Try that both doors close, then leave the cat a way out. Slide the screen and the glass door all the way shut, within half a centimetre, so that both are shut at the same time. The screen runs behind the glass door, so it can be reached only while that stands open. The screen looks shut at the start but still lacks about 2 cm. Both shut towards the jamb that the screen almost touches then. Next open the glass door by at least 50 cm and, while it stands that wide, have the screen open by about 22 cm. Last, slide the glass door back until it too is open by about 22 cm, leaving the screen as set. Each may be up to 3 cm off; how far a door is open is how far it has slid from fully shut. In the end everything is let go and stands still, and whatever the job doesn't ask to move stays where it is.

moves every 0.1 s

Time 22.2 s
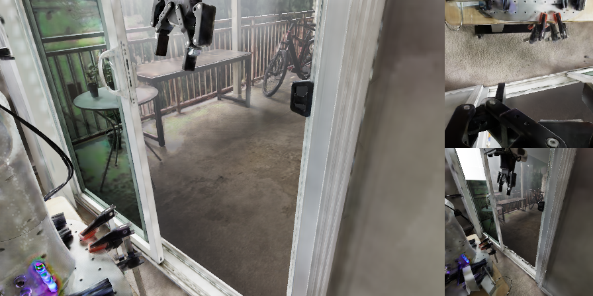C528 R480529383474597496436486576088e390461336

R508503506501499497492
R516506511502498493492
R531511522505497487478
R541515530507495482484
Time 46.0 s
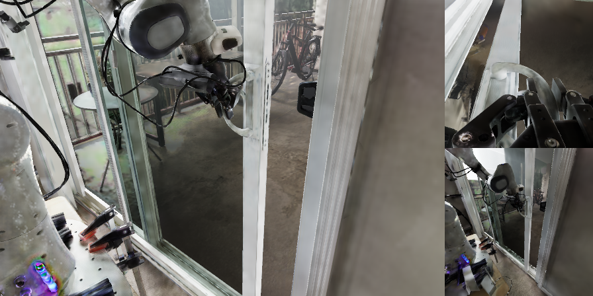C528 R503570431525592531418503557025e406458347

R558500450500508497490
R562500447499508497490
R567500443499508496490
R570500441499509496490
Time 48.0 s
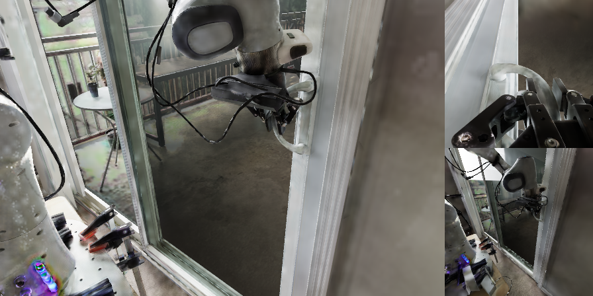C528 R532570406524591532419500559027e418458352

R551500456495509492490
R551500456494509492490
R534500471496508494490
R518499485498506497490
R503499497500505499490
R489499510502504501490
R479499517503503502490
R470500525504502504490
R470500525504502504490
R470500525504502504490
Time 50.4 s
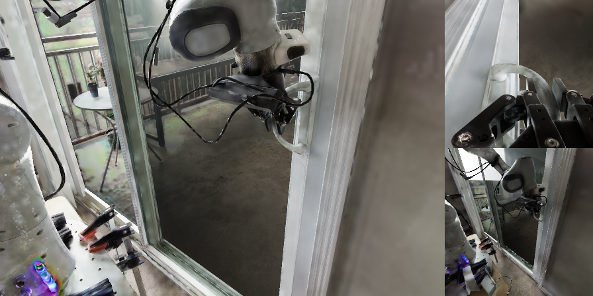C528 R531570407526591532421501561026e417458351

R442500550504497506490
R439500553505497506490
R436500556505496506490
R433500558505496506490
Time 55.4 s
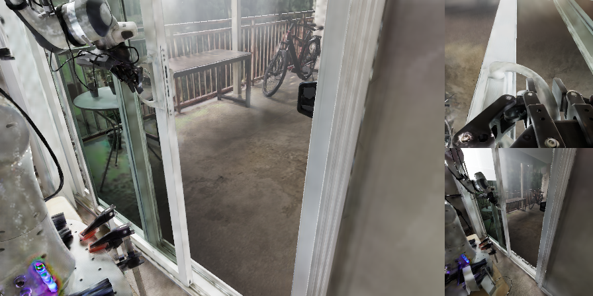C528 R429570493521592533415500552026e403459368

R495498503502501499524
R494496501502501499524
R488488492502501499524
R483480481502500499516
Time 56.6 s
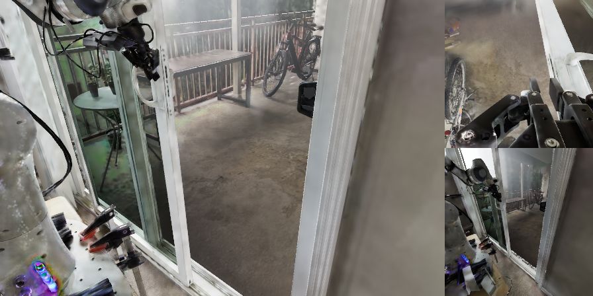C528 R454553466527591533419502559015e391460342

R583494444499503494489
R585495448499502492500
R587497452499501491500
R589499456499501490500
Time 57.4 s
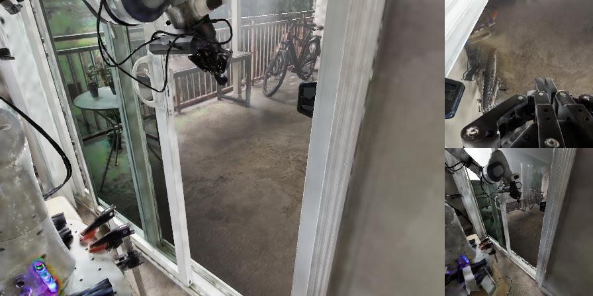C528 R505551438537588531423510563005e399458344

R597502469497500491495
R598501469497500491500
R591501472497500492500
R583501475498500493500
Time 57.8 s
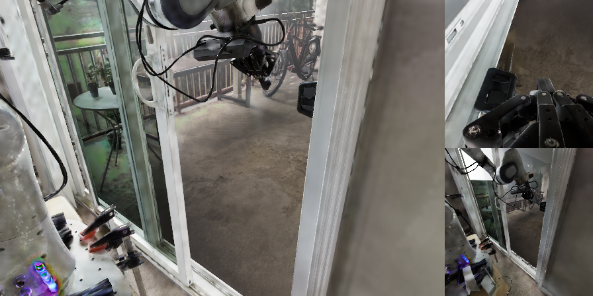C528 R532551427543586529425516564002e411458352

R566501484499500494500
R551500491499499495500
R532499499500499496498
R518498503500499497498
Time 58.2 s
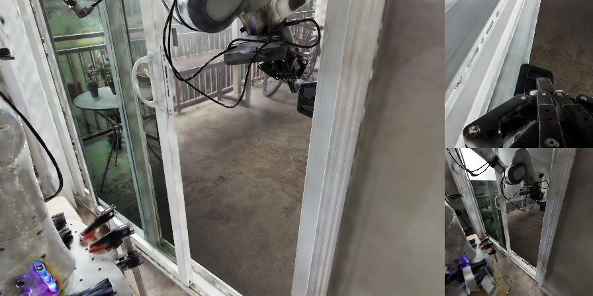C528 R546552423545585527425519564002e418458358

R509497504501499497498
R505497503501499497498
R504497502501499497498
R504497501
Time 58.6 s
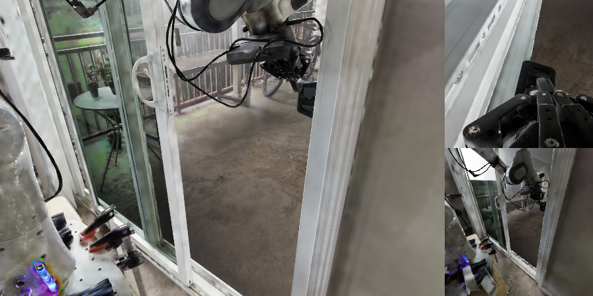C528 R547551424546585527425520563002e419459359

R503499501
hold
hold
hold
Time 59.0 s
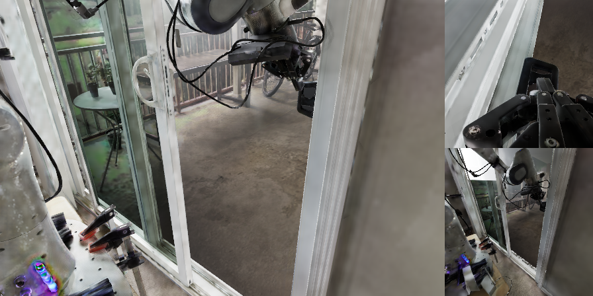C528 R548551424547584528425521563002e420459359

hold
hold
hold
R498500499
R498500499
R498500499
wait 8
R503506504
R507513508
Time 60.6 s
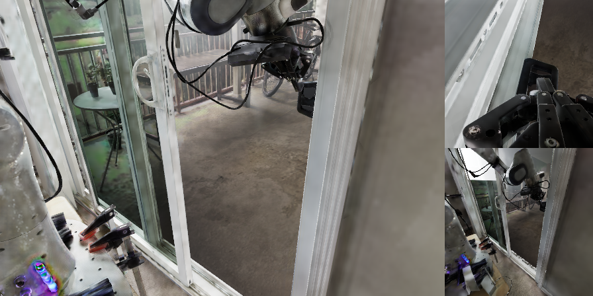C528 R547551424547584528425521563002e420459359

R512522513
R517529517
R520531518
R522530519
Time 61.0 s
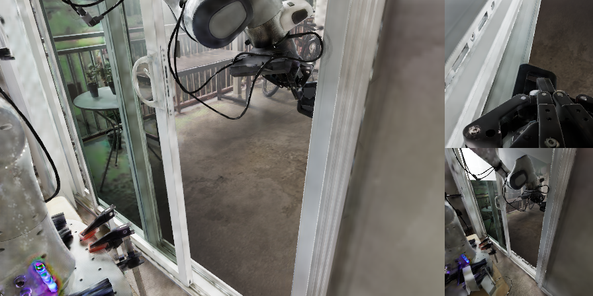C528 R549558427547584529425520563002e423460363

R523522519
R522515519
R520508517
R519505515
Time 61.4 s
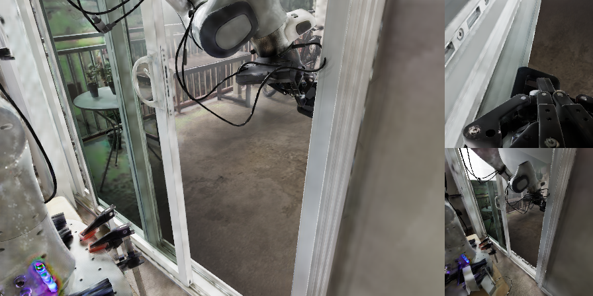C528 R552563430547584528425520563002e428461368

R517503514
R516503514
R516504514
R515504514
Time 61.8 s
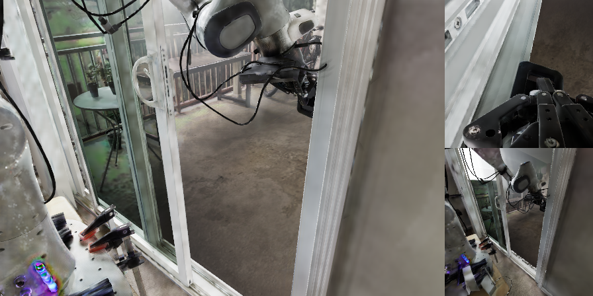C528 R554563432547583529425521563002e429462370

R511504514500500501498
R507504514
R504503515
R501503517
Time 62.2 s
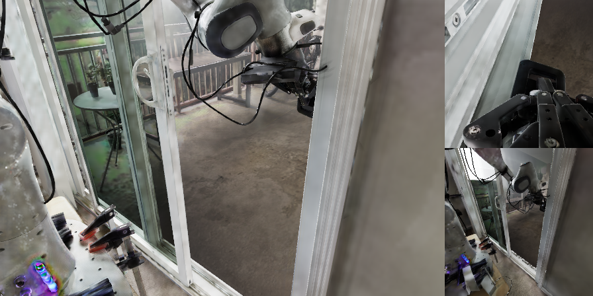C528 R555563432547583529426520564002e430463371

R497503520500500502498
R494502522
R488502527501500503498
R483502532501499504498
R475502539501499504498
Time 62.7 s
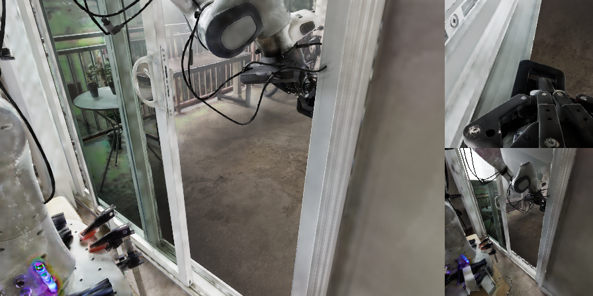C528 R554563433547583529426520565002e430462371

R467502545502499505498
R459501552502498506498
R453501557503498507498
R448500561503498507498
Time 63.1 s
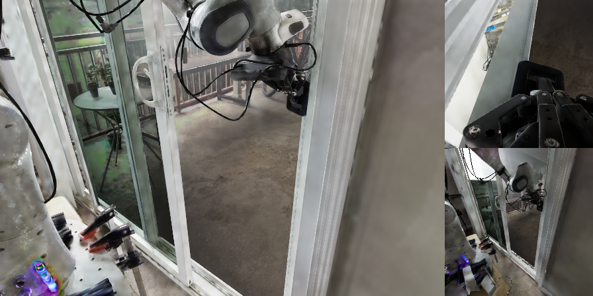C528 R547563439544585530426516565002e427462370

R446500563503498507498
R444499564503498506498
R444498564503498506498
R445498564503498506498
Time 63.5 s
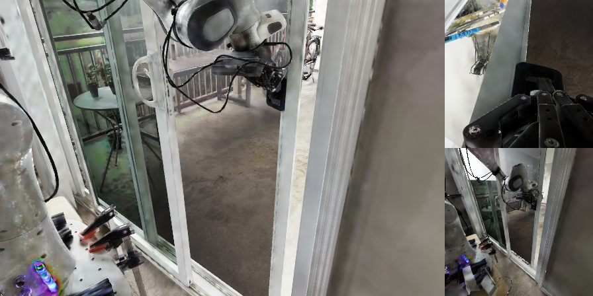C528 R534563449539586532425510565002e424461369

R446497563503499505498
R448497562503499505498
R449496561504499505498
R453496557504499504498
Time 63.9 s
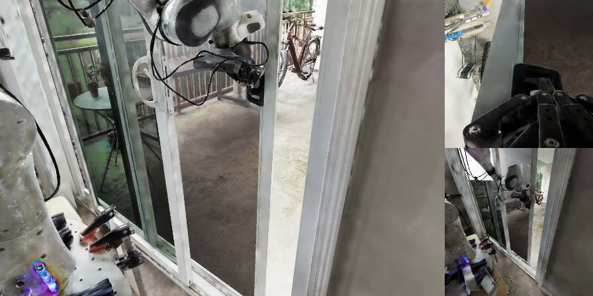C528 R521564460534587535424504565002e421460368

R457495554503500504498
R464495548503500503498
R471495542502500502498
R480495534
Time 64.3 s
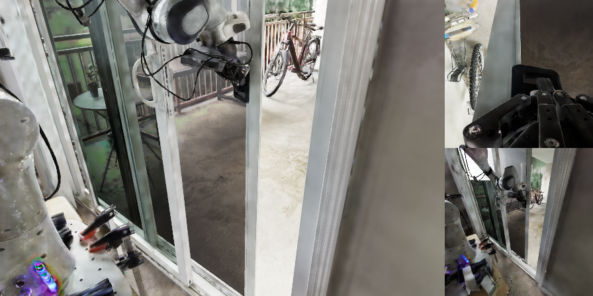C528 R512564468531588536424500565002e420460369

R487495528
R492495524
R494495523
R494495523
R494495523
R494495523
R494495523
R496495509
R499495495
R490489487
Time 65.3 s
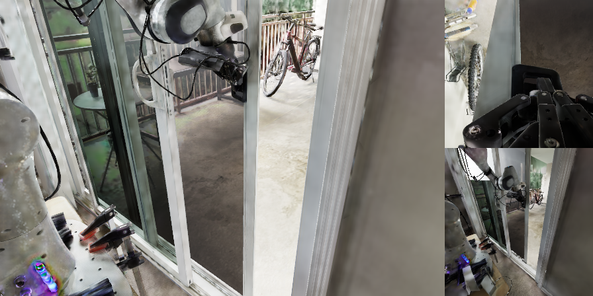C528 R511563469531588537424500565002e419460368

R481484479
R461480470500499500514
R444478463499498501505
R424483465497497502519
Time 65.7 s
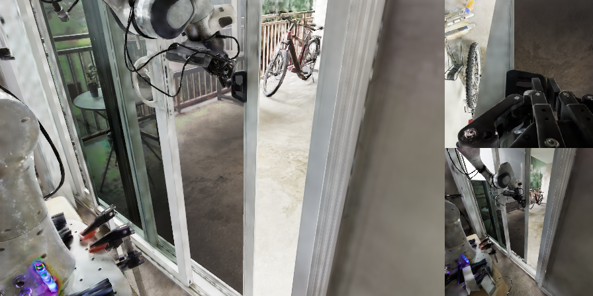C528 R504559464531587539423499563013e414458360

R411487468495496503511
R405492474495496503531
R405496477494496502521
R407499487494497502528
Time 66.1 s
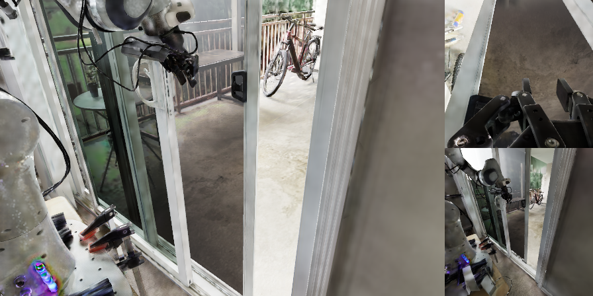C528 R473556458524589538418498557040e400459342

R409500497494497501519
R413502512496498501513
R417503524497499500500
R423506537
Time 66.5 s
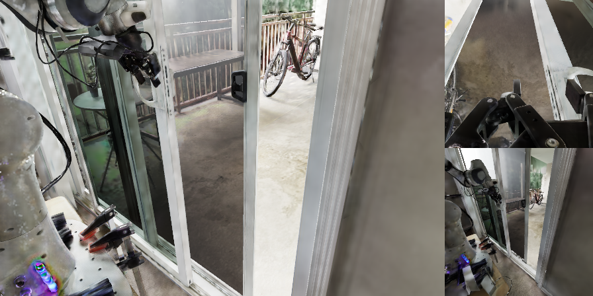C528 R446556462522590537415499553057e393461335

R428508547498501501500
R436508553498501501500
R443508559
R464512558498501501500
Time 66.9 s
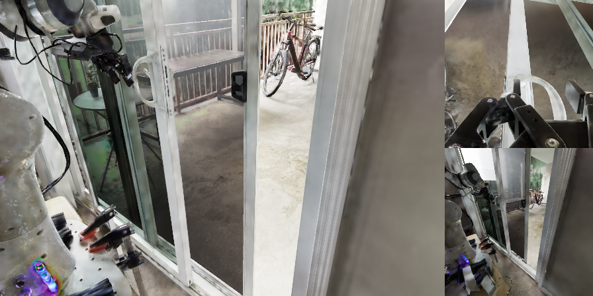C528 R426558472522590537415499552057e391460340

R483517555
R505522549
R519526545
R522524539
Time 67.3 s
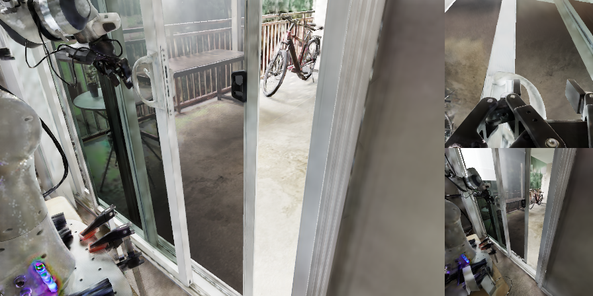C528 R422563483522591536414500551057e396458353

R520520535
R516515531500502501492
R513511528500502501492
R509506522500502500494
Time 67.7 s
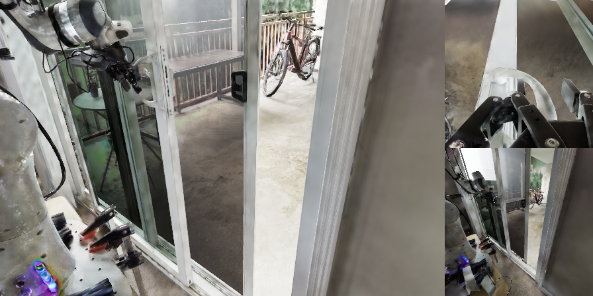C528 R427569490521591535414500552048e401458363

R506503518
R504501514
R503500512
R504500511
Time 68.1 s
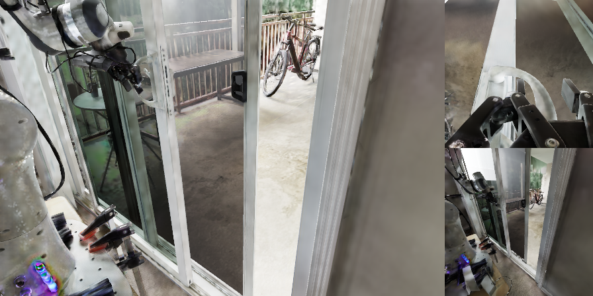C528 R427569491521591535414500552048e402458365

R504500510
R504500509
R503501506
R502501503
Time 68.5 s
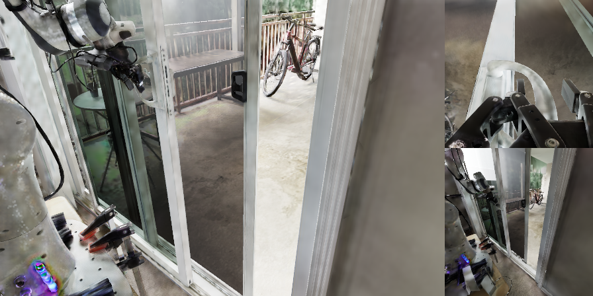C528 R428569494522591536415499553048e403458367

hold
hold
R499499497
R500499497
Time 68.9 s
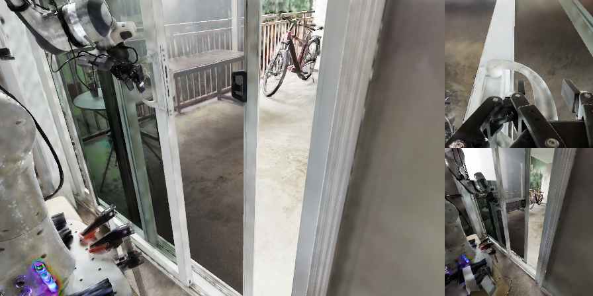C528 R428570494521591535415499553048e404459368

R500499498
R500499498
R500498498
R500498498
R500498498
R500498499
hold
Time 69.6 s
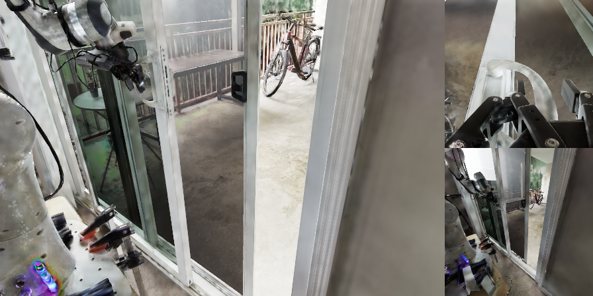C528 R428569494522591535415500553048e404459368

hold
hold
hold
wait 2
R499501499500499501460
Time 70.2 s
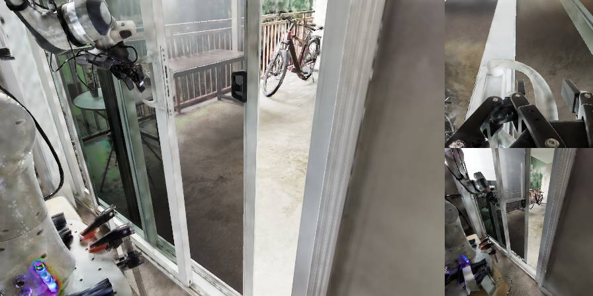C528 R428569494522591535415500553047e404459368

R499501499500499501460
R499501499500499501460
R499501499500499501465
R498501500500499501474
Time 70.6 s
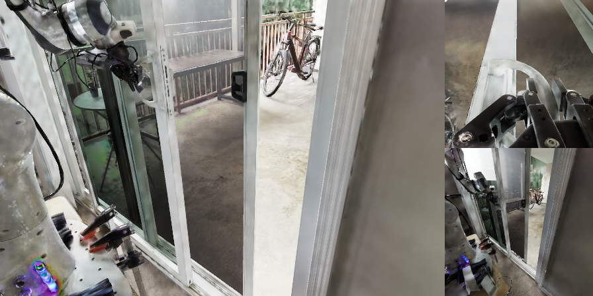C528 R429569494522591535415500553025e404458368

R498501500500499501475
R498501500500499501475
R498501500
R498501500
R498501500
R498501500
R502501497
R506501494499499500490
R510501491499500499490
R514501487
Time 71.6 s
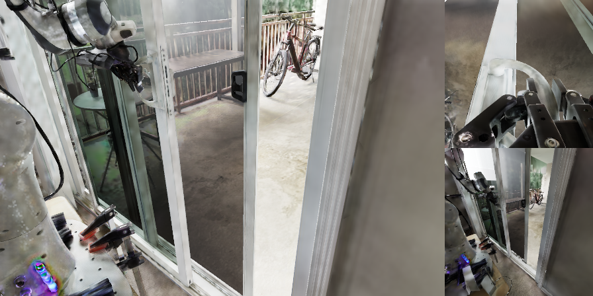C528 R429569494522591535415501553025e404458368

R518501484498501498490
R521502481497501497490
R524502478497502497490
R527501476497502497490
R530502474496503496490
R532502472496503496490
R535502469496503496490
R538502467496503496490
R542502463496503496490
R545502460496504496490
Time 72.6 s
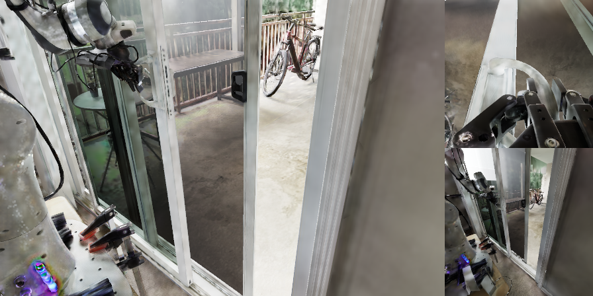C528 R429569493522591535414501552025e404458367

R550502456496504496490
R554502453496505496490
R558502449496505496490
R561502447496505496490
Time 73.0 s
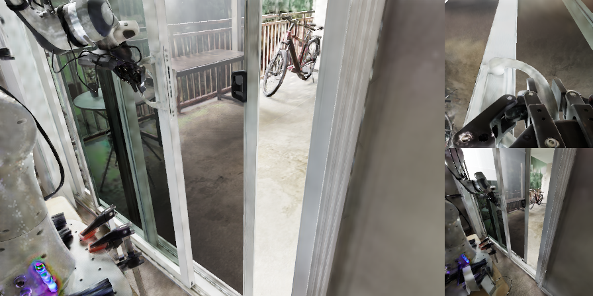C528 R431569491522591535414501551025e403458366

R564502444496506496490
R566502442496506496490
R568502440496506497490
R569502439496506497490
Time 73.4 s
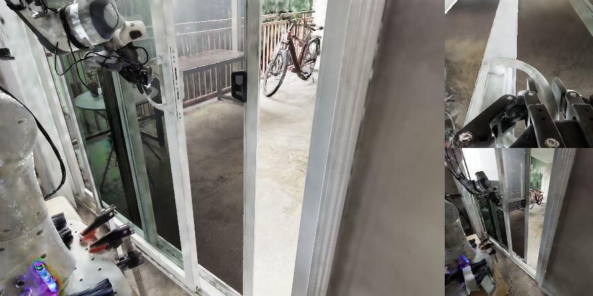C528 R439569485523591535414501552025e402458362

R571502438496506497490
R572502437496507497490
R573502437496506497490
R574502436496506498490
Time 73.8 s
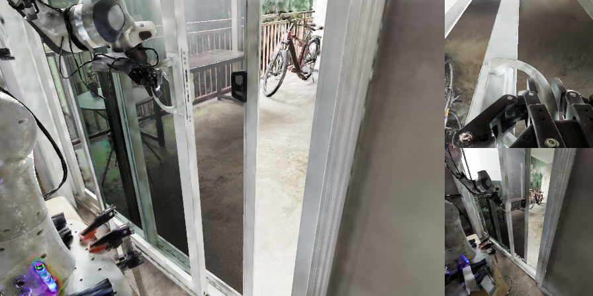C528 R449569477524591534415502553025e401458357

R574502437496506498490
R573502437497505498490
R572502438497505498490
R571502439497505498490
